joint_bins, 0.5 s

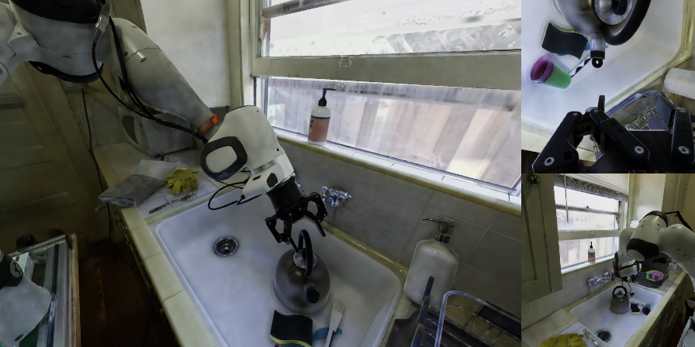R joints 45 51 -61 -127 48 167 73, 550 -287 141, 17 -53 -83, 84 -36 40, 70. Camera 236 -464 501, 58 67 -46, 76 -65 2

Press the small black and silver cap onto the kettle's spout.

126 126 130 128 122 130 132 203
